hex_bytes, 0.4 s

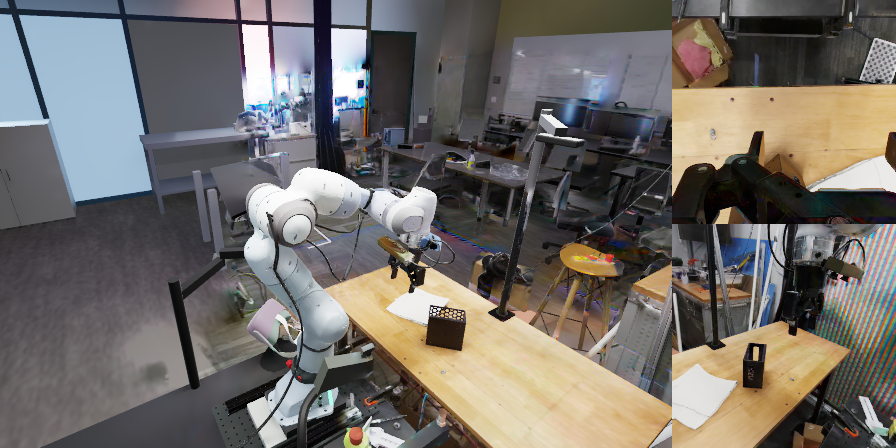R 223 707 1084, -14 99 2, -53 -9 84, 88. Camera 1020, 0 40 92, 100 0 0

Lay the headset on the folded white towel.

882A6791073E869490000
